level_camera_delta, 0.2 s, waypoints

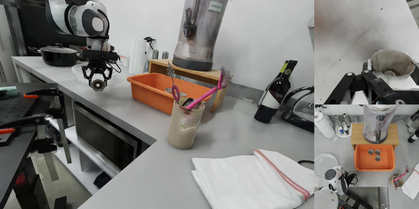R -262 251 670, 0 100 -3, -91 -1 -41, 59. Camera 299, 6 42 91, 99 -14 0

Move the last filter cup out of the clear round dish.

R502509516503498500459
